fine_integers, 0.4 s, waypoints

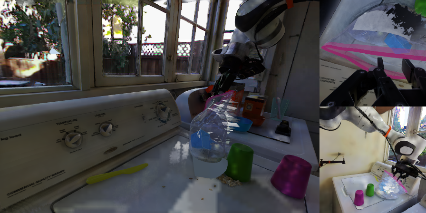R 694 155 188, -2 46 -89, -78 55 30, 35. Camera 342 686 301, 78 -57 -26, -58 -81 7
69381,15550,18837,-12508,26018,6406,3511

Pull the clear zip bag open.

65724,12977,15671,-14422,24785,4831,3587
